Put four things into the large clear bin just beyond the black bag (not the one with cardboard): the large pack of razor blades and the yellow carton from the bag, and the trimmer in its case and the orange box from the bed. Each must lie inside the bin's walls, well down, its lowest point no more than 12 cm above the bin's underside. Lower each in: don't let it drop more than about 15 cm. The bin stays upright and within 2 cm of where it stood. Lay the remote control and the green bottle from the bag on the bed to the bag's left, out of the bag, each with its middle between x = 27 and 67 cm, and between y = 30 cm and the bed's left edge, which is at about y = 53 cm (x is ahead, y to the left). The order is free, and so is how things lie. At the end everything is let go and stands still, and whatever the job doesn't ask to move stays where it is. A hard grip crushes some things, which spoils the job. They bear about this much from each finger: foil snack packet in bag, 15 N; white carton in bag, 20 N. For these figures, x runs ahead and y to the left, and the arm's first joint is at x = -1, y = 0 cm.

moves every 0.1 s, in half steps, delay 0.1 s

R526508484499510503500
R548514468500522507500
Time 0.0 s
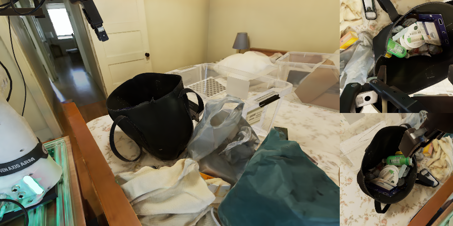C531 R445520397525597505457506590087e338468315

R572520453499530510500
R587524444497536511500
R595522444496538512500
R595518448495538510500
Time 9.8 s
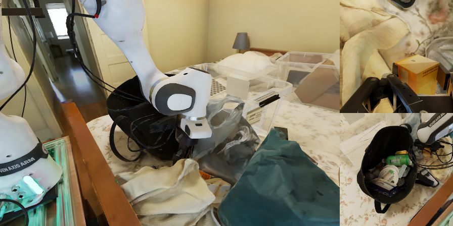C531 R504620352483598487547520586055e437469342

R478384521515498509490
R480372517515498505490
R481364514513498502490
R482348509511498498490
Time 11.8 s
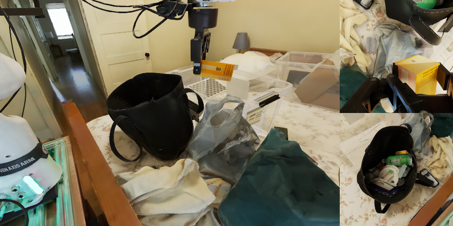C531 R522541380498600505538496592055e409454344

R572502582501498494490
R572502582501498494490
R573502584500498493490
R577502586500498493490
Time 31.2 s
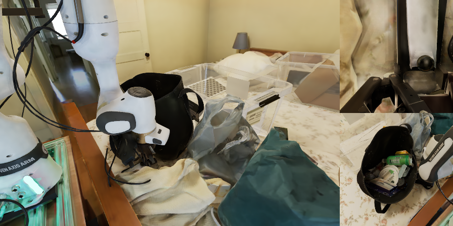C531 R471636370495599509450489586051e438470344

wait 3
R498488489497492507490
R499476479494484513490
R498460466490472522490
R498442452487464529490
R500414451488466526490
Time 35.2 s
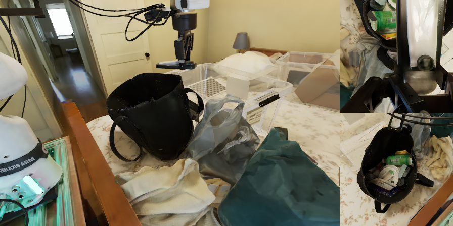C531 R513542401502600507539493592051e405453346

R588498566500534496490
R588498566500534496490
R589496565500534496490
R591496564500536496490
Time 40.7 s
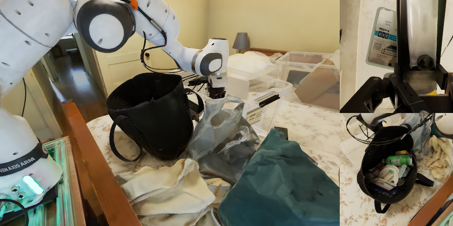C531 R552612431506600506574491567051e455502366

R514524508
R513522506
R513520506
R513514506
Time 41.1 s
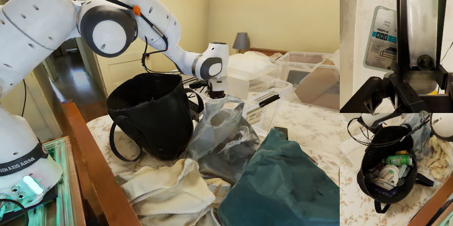C531 R553615432507600506574491567051e456505367

R513512506
R510512505
R510512505
R510512505
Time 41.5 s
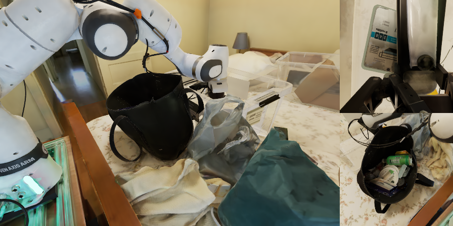C531 R553617432507600506574491567051e456506367

R510508505
R510506505
R510504505502500496520
R510502505502500496520
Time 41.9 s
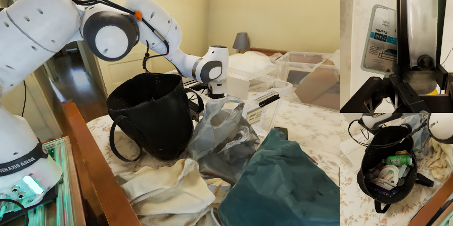C531 R553618432507600506574491567051e456507368

R508502505503500498520
R504502502502500499514
R500504500502500499505
hold
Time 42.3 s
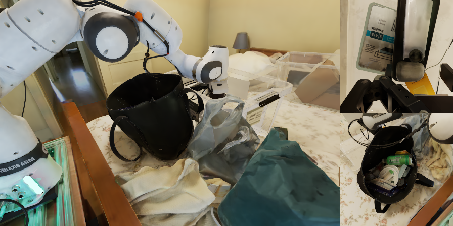C531 R555618433508599507574489567071e456507368

hold
R496502498
R496500498
R496498498
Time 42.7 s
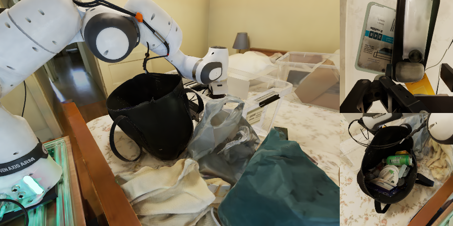C531 R555619433509599507574489567071e457508368

R496498498
R496498498
R496498498
R496498498
R496498498
R496498498
R498496497
R499496498
R499496498
R497496499
R497496499
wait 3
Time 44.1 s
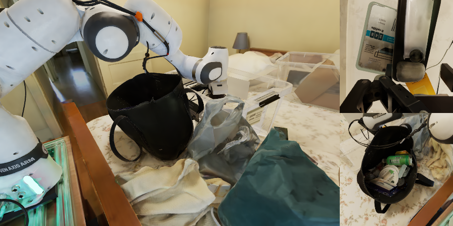C531 R555619432509599507574489567071e456507368

R496468500
R491434501
R484388501
R476354499499498503500
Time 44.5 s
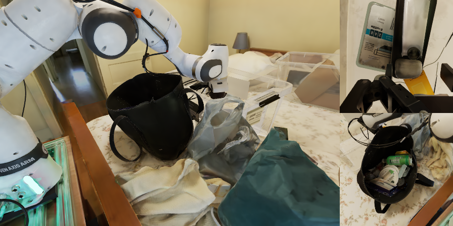C531 R555614433510599507574488567071e455504367

R466336495499490506516
R460332492500482507516
R458334489501468506514
R461340486503456505500
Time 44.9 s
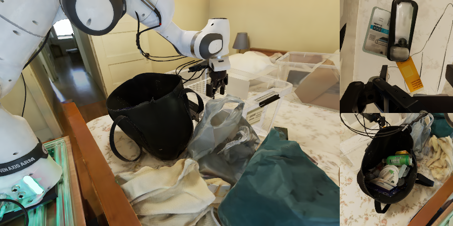C531 R554590433511599509570486570085e450491364

R463348485502448503500
R463352485504444502500
R455366488504444502500
R447376490506442501500
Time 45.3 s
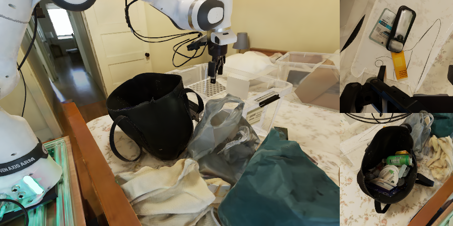C531 R550566432509599513551484585087e444480359

R434392492504442500500
R423404489504442500500
R413424488503446498500
R404440486503448498500
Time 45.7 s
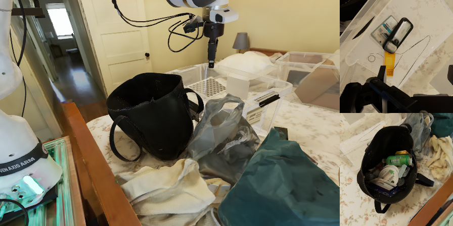C531 R542549432507598518524481595087e437471354

R399456485502452496500
R398468483504454495500
R399478485506458494500
R400486487506462491500
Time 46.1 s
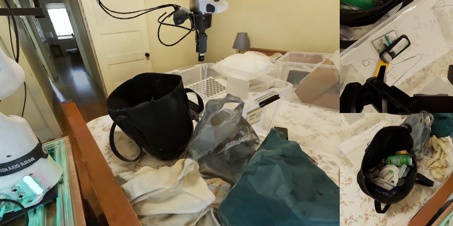C531 R527542431503598521500479598087e426462351

R402490485505464490500
R403490487507464489500
R403490487507464489500
R406488488507464489500
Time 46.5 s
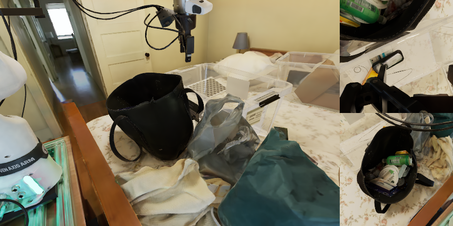C531 R512542430500597524482476595087e413456349

R407486490506466487500
R408484491507466484500
R409484493507466484500
R409484493507464484500
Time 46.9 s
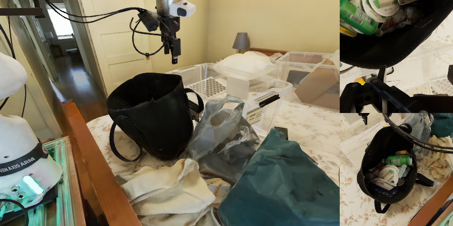C531 R497543428499596527465474590087e398452349

R408482496508464483500
R409482502508464483500
R410488506508464483500
R411494508508464483500
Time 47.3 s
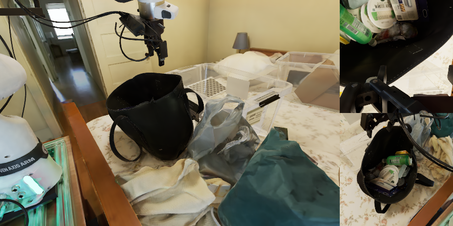C531 R482544426498596529449474582087e383450349

R413500511508464483500
R421514516509468485500
R428528521509470485500
R434536527509470485500
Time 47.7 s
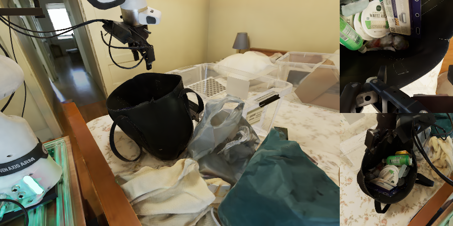C531 R468548426498595531436475572087e370451348

R449550532509476488500
R462556538508480490500
R472562543508482490500
R487568551507486493500
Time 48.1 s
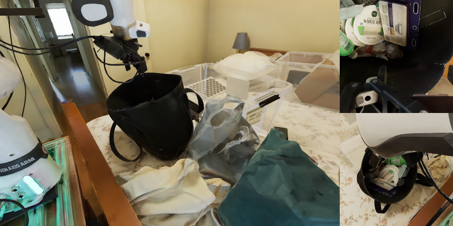C531 R459559426499594533428477565087e367452347

R495574557507488496500
R501578563506490499500
R504582568507492500500
R507584573508492502500
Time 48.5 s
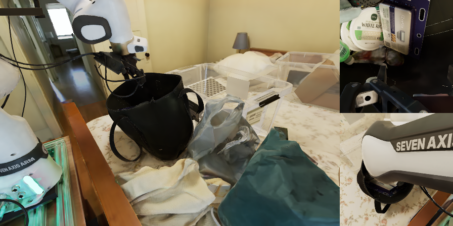C531 R457571428501595532425479563087e374451348

R509584575508494502500
R509580575508494502500
R507572573508494502500
R506560571508494502500
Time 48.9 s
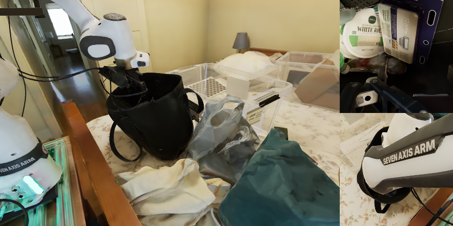C531 R457585431501595532425479563087e388451352

R509546572508492502500
R513532570508492502500
R513520567507492500500
R514514564507494500500
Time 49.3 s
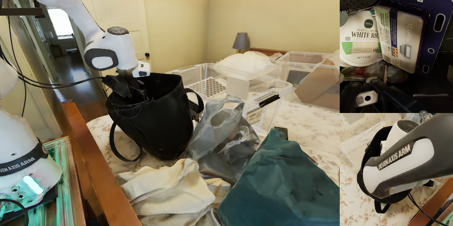C531 R456594433500595532425479563087e399453355

R513510560507494500500
R512508558507496500500
R514508557507496500500
R514510557507496500500
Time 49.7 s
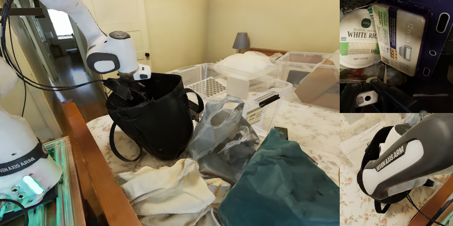C531 R456597435500595533425478562087e404454357

R515510554507496500500
R514506553507496500500
R515500552507496500500
R517494551507496500500
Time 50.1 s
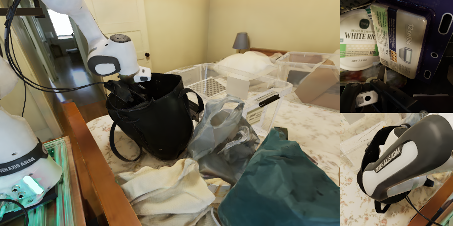C531 R456600435500594533425478562087e407455358

R516492549506496499500
R516490549506496499500
R515490547506496499500
R512492542506498501500
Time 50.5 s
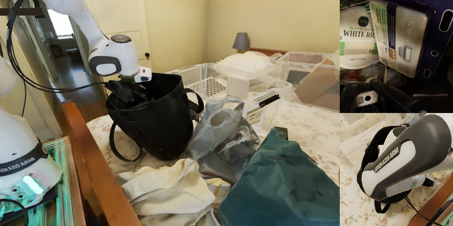C531 R456600437500594534424478561087e408456358

R509496530
R505500516
R500502504
hold
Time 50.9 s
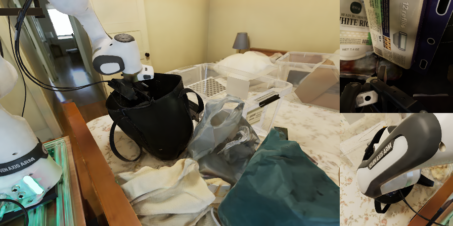C531 R458599442499593536423476560087e411457359

R496498498
R498496497
R498496497
R498496497
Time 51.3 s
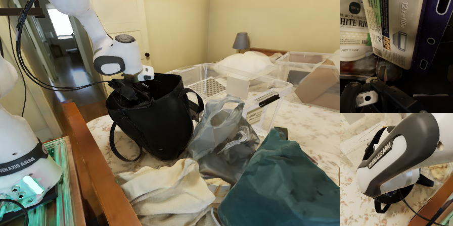C531 R458599442499593536424476560087e411457359

R498496497
R498496497
R498496497
R498496497
R498512501
R499526506
R499542510
R501556516
R504564521
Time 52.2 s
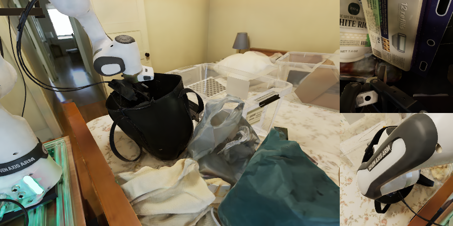C531 R457601442499594535424477560087e413458360

R506568525
R511564521498500497500
R517560516494498494500
R521542499485496488487
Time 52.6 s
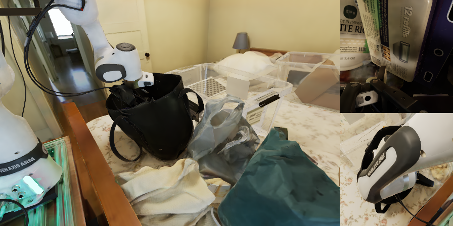C531 R457608443499594533423478560087e417461364

R519524486481494484487
R518506475476492480481
R521498459473492479491
R523494446472492482484
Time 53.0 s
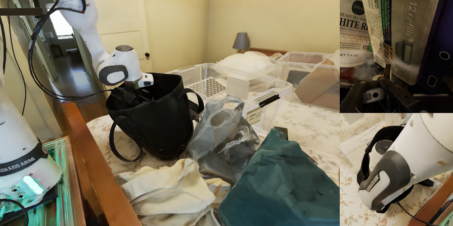C531 R459611444506597525420490559070e413462372

R525498433472494485492
R519506432475496490493
R517514428476498491492
R514516435478498495492
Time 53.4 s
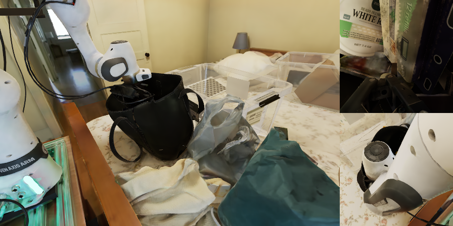C531 R462608441515598515417504556057e403461375

R510512444480496494493
R508508453481496495500
R505506462483496496500
R502506468486496497500
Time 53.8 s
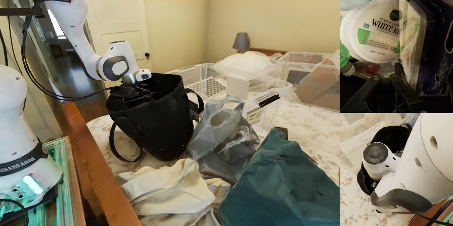C531 R464608435519598507417512554049e400460376

R502506473489496497500
R500506477490498499500
R500508481493498500500
R499508484
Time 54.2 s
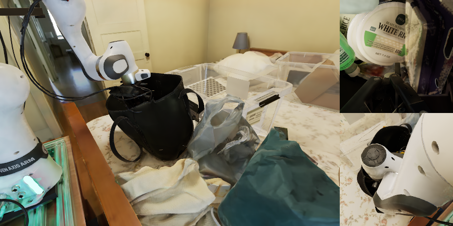C531 R464608433521598504417516553049e398460376

R499508487
R499508487
R500506488
R500506493
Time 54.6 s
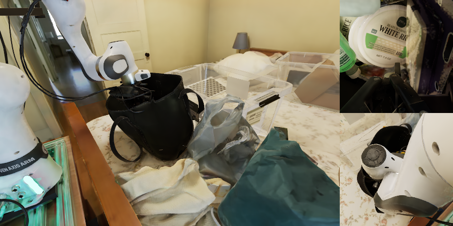C531 R464608431521598502417517552049e398460376

R501504494
hold
hold
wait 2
R503502501500500500460
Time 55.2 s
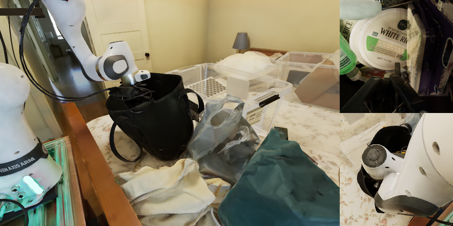C531 R464609431521598501416517552049e398460376

R503502501500500500460
R503502501500500500460
R503502501500500500463
R503502501500500500473
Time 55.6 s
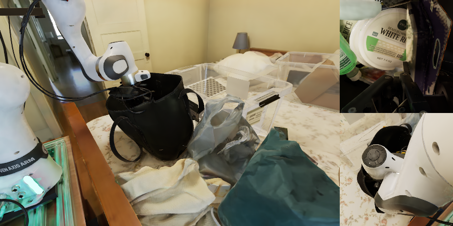C531 R464609431521598501416517552025e398460376

R503500501500500500476
R503500501500500500476
R503500501500500500476
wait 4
R506482506500504500490
R508462509501506502490
R511438510503516501490
R512416512507524500490
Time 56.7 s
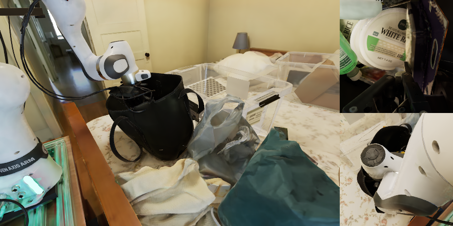C531 R464608431520598500417517552024e398460376

R511398510510530501490
R506388506512530500490
R500370493513526502490
R489360479512522504490
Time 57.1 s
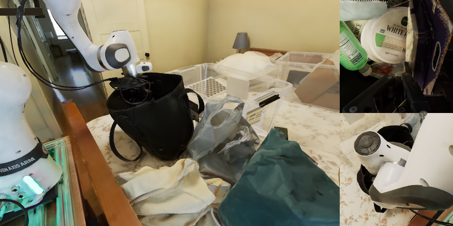C531 R467598431520598499423516562023e396456368

R478344464510516508490
R467332457512514512490
R466322464512512512490
R474364476511508507490
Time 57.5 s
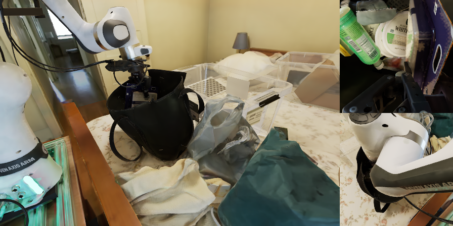C531 R467578426516599499427512567023e395451348

R481364484510508505490
R486360492508508505490
R494344501505508504490
R498328508505510504490
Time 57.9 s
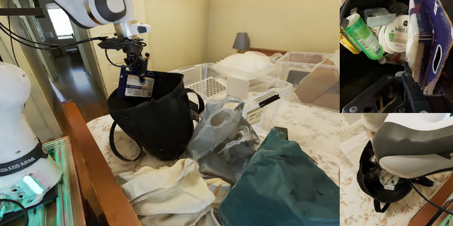C531 R465561423511599502428507570023e393450331

R499324510506510506490
R497338511504510507490
R499352510504510507490
R496402509503506505490
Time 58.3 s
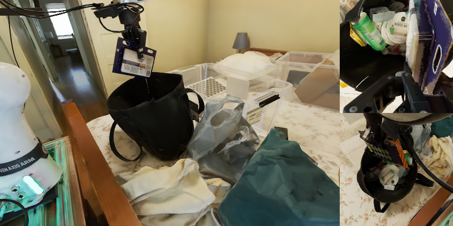C531 R466534423508600504431503573023e392451324

R495444508
R494478506
R493492504
R491494505
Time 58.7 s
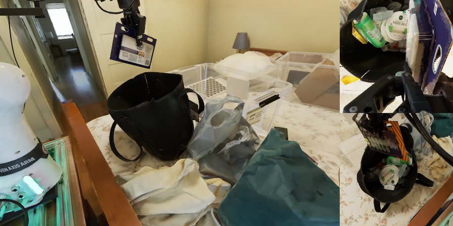C531 R467525424507600505433501574023e391451323

R493494507
R494494506
R498496504
hold
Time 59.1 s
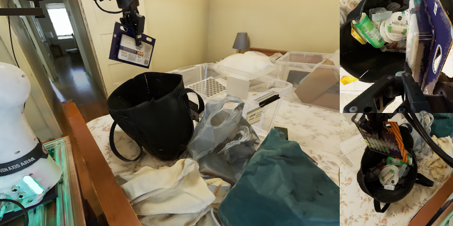C531 R466525424507600505432501574023e391451323

hold
hold
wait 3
R526500515502504499490
R552500531
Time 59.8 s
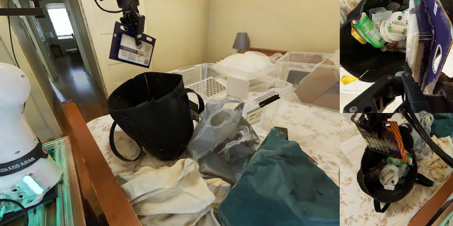C531 R466525424507600505433501574023e391451325

R575500545504506500490
R592504554504504500490
R601506560506502499490
R606504561506502499490
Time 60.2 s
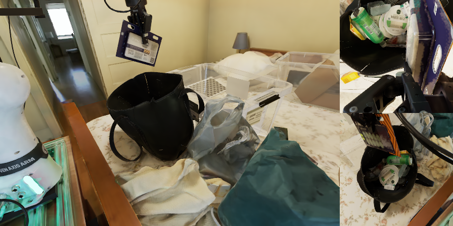C531 R474524429505600506436499577023e393450333

R607502563505502497490
R609500562507502496490
R611500561506502494490
R610500559506502494490
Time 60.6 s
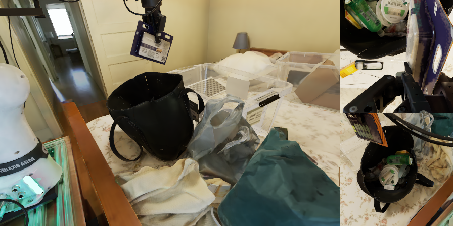C531 R486525437503600509438495578023e397451348

R611498558506502494490
R610498557504502495490
R609498555504502495490
R607498551
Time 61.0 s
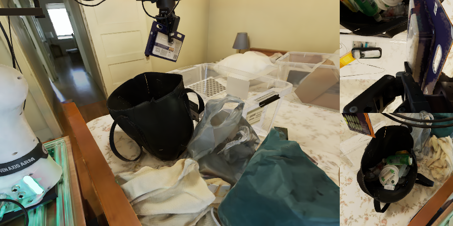C531 R499525445504599513440491579023e402455362

R604498551501502497490
R603506552503502498490
R599514554503502498490
R598520552504502500490
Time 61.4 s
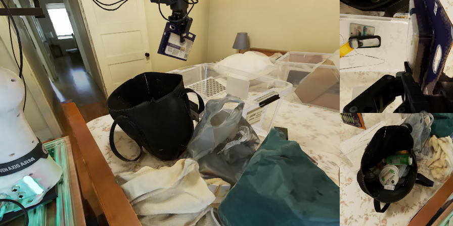C531 R512527453503599516442489581023e410463375

R592532549504500500490
R586540548507500500490
R581548547507500500490
R567556541510498501490
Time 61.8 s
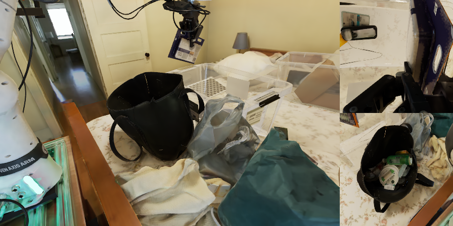C531 R523534460501598520444484581023e420473383

R555564536510498501490
R549566533510498501490
R542568530512498500490
R539572530512498497490
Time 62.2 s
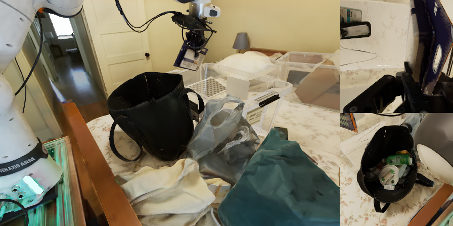C531 R529547465496597524445477580023e429482386

R536574527514498496490
R532576525514498496490
R528576523514500496490
R526578519513500499490
